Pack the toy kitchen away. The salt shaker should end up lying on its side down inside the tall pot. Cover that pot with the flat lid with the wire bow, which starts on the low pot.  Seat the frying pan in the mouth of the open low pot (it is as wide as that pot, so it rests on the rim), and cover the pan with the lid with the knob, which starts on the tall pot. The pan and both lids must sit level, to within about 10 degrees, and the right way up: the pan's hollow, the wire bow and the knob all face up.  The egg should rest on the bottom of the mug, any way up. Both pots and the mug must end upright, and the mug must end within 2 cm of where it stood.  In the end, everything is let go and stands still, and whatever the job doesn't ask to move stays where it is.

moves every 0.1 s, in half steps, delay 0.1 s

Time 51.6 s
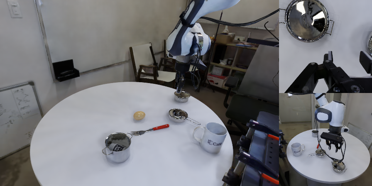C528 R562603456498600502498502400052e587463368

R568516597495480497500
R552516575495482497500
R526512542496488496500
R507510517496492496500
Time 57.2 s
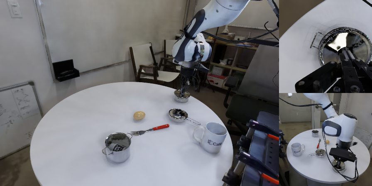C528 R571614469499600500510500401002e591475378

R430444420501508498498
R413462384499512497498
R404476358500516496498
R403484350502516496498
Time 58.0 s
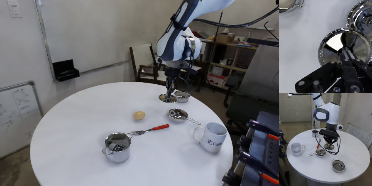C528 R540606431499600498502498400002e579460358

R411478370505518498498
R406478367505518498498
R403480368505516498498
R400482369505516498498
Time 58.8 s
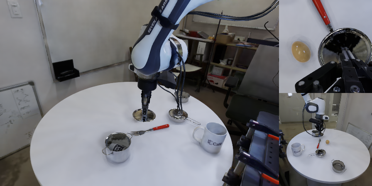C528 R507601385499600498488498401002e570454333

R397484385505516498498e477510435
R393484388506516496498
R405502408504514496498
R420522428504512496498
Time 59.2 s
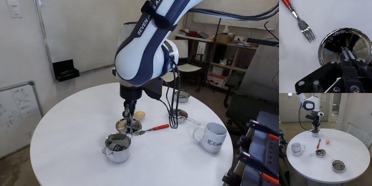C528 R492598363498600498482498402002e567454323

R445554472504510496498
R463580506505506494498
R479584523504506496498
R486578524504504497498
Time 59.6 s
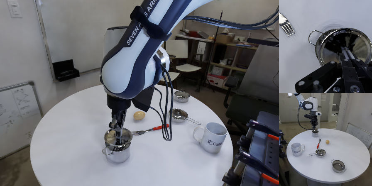C528 R488604357500600499480499402002e564458319

R483556521504504500498
R478534516
R475520514503504504498
R475514514501506503498
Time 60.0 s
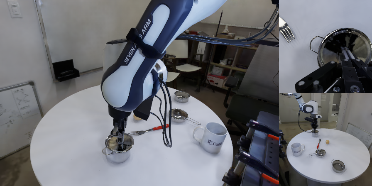C528 R489609358501600500480500402002e561462320

R476512512501506503498
R478514513
R483514512
R489514508
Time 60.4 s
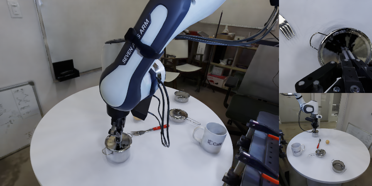C528 R487610359500600500478500402002e561463320

R493510505
R497506501
R503506499
R505506498
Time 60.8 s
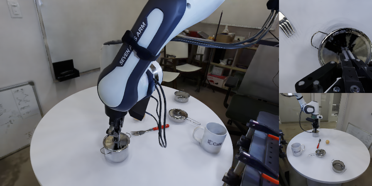C528 R485610360499600500477500403002e560464321

R505506498
R505506498
R505506498
R505506498
R505506498
R505504498
R505504498
R505504498501498498533
R505502498501498498533
R522474496501498498530
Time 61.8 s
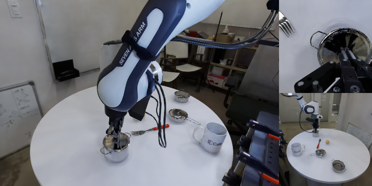C528 R485610359499600500477500403014e560464321

R542446497501500498521
R552430522501504498512
R555414546503510499500
R586420574502516501500
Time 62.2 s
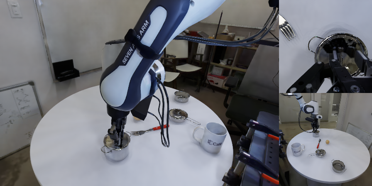C528 R489608361500600501476501403035e562462322

R621434590499522502500
R649454595499526502500
R661468599498526504500
R663476595497524505500
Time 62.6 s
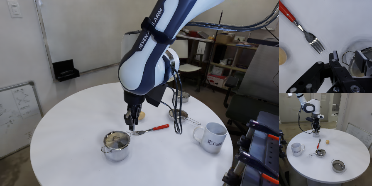C528 R506605378502600502464503407035e567456328

R658478591497524505500
R654478591497524505500
R648478588497524505500
R646480589496524507500e566462569
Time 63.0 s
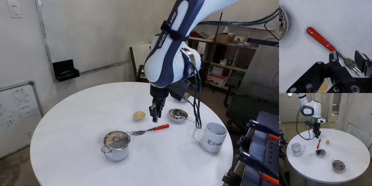C528 R530608394503600502451503413035e572453338

R643480590498524508500e569466573
R638480587498524508500
R631480586498522508500
R601478566500518509500
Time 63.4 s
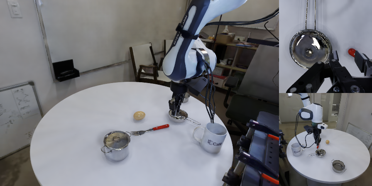C528 R554611410504600501439503421035e578453349

R574476548500514509500
R536476522500506509500
R510474503501502507500
R492474494501498507500
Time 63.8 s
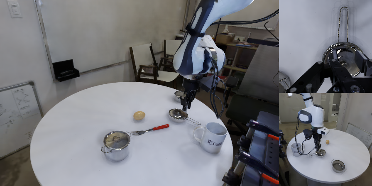C528 R564611417503600500434502425035e582453356

R488472492502498505500
R492472494504498506500
R495472497504498506500
R498472495
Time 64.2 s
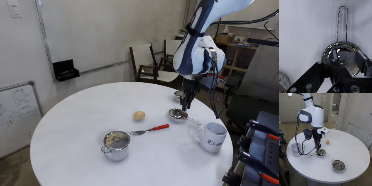C528 R563611417502600500434501425035e583452356

R499476493
R499484493
R500492496
hold
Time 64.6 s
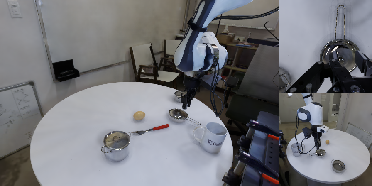C528 R563607416499600501435500424035e584450354

R502504501
R503506504
R502506505
R502506505
R502506505
R502506505
R502506505
R502506505
R500504504
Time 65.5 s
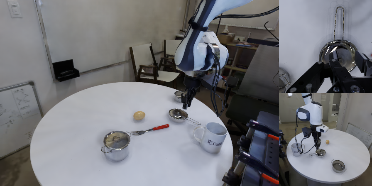C528 R563607416500600501435500424035e585450354

R498504504
R496502503
R496500504
R496500503
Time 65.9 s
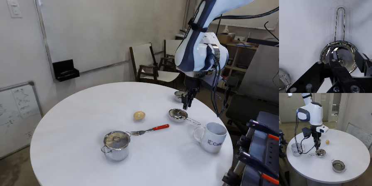C528 R563608416500600501435501424035e584450354

hold
hold
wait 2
R513512491498502499500
R530526481
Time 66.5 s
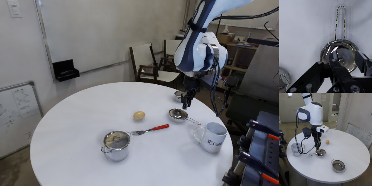C528 R563608416500600501435501424035e584451355

R541544476500504500500
R547556472
R533564479
R518566487
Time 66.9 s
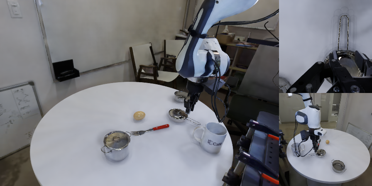C528 R569615413501600501434502425035e583454358

R506556492
R496548494
R492530498
R491516500
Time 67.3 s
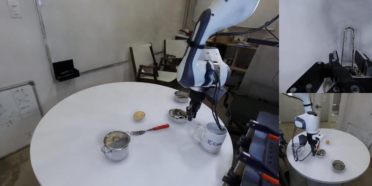C528 R571623412502600501434502425035e583459362

R490504502
R490498502
R491496500
R491498500
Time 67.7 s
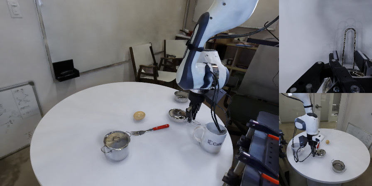C528 R571624412502600501434502425035e583461364

R494498499
R496496500
R498496499
R498496499
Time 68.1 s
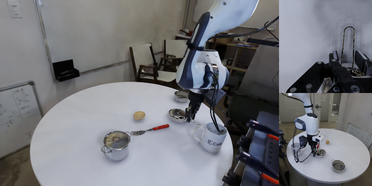C528 R570624412500600501433501425035e584461365

R499496497
R499496497
R499496497
R501496498
R501496498
R501496498
R502496496
R502498496
R504498496
R504500496
R504500497
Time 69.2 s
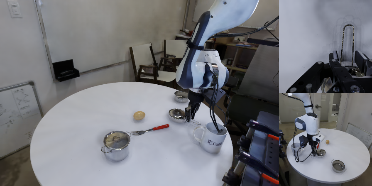C528 R570624412500600501434501425035e584460365

R501498498
hold
hold
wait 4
R501502498498500499465
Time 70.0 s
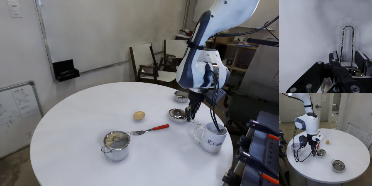C528 R570623412500600501434501425035e584460365

R501502498498500499465
R501502498498500499468
R501502498498500499478
R501502498498500499481
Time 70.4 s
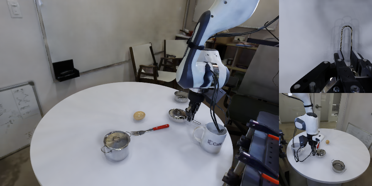C528 R570623412500600501434501425020e584460364

R500502500498502499481
R500502500500502500481
hold
hold
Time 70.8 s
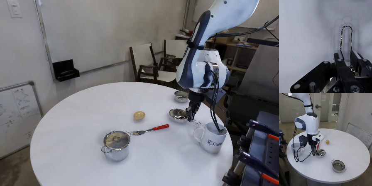C528 R570623412500600501434501425020e584460364

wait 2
R507476490
R513450479
R513404478
R511364479
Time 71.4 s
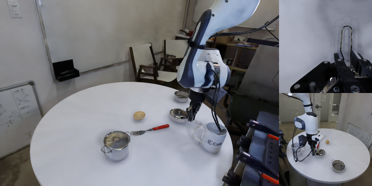C528 R571621411501600501433501426020e585456361

R505336482
R498322481
R499344493
R501372507
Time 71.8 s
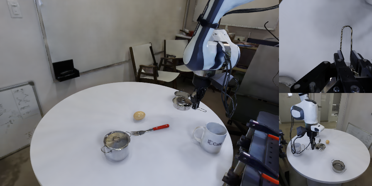C528 R571598411501600501433502426020e590443350

R512428553
R521474596
R534512629
R542534653500494496490
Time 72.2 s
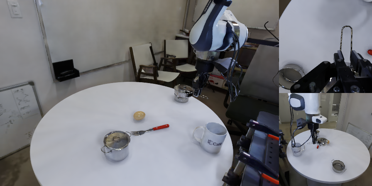C528 R573589419498600501431499428020e595438347

R545552664500492496490
R542562666499492497490
R534568665501492498490
R528570662500492500490
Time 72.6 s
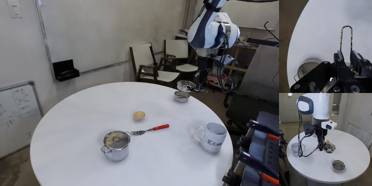C528 R582593440501600500431501427020e594446358

R518580641500494500490e499608605
R511590624501494503490e502610597
R502596589501494503490
R496598561499492502490
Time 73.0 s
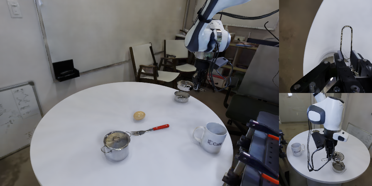C528 R586603457501600501431501428020e593458370

R490584533499492502490
R487570521501494503490
R487546518503494504490
R490526520504494504490
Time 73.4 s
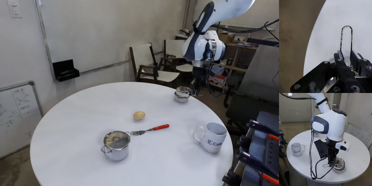C528 R586613457502600498432500427020e592466375

R493514523506494505490
R495510522506496505490
R495512522504496504490
R496512521504496504490
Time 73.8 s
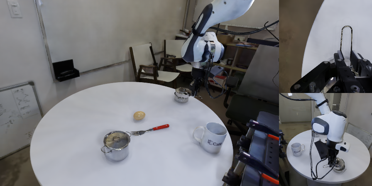C528 R585613458502600499432500427020e592467375

R497512519504496504490
R498510513
R499506506
hold
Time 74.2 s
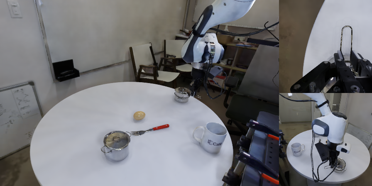C528 R585614461500600501433500426020e593468377

hold
hold
hold
hold
R499498497500500500540
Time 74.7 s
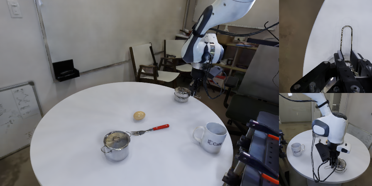C528 R585614461500600501433500425020e593469377

R499498497500500500540
R505468482500500500540
R511440470500500500535
R496410464498494499526
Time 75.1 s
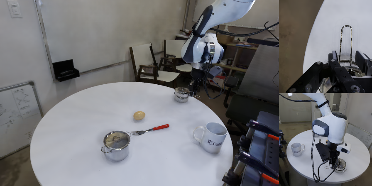C528 R585614461499600501433500425046e593467376

R482386460498488499518
R442402451497474496509
R408428438496462496500
R389460417496452496500
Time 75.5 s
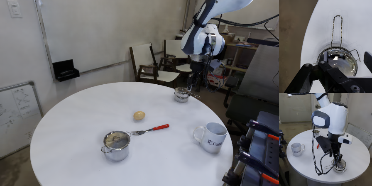C528 R576601459498600503441501419064e591460371

R382482405495446493500
R383498399495442493500
R387502400496442494500
R390504407498442495500
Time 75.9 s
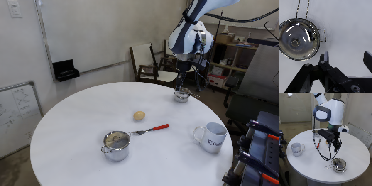C528 R554601446498600501466500406064e586458364

R391506414500442496500
R391510418500442496500
R389514422502444496500
R384518428502444496500
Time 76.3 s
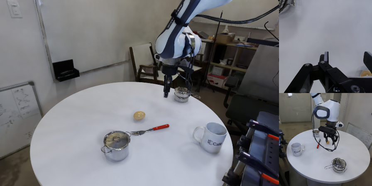C528 R534603432498600499494499400064e580459360

R381522434504442496500
R381526438504444496500
R384528442504444496500e462542492
R410530457503454495500e470542498
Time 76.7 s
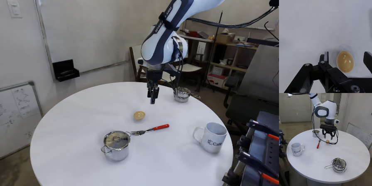C528 R514606419497600499523500403064e575462356

R433532473503466495500
R470524494501480494500
R493514505501488494500
R506506510501492494500
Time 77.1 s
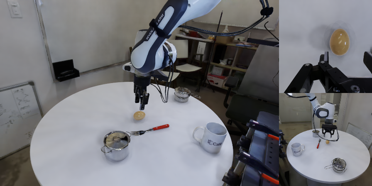C528 R505610415496600500535501406064e572467356

R509500509501494494500
R512498508501496494500
R512498508501496494500
R513500506499498493500
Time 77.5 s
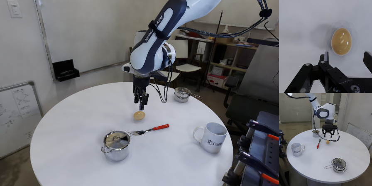C528 R505610416497600500537501407064e572467356

R509500504
R505500503
hold
hold
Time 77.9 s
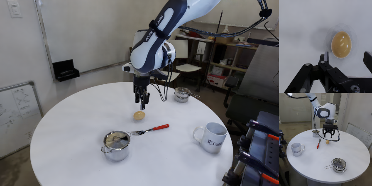C528 R506609416499600500539500408064e572468357

hold
hold
hold
hold
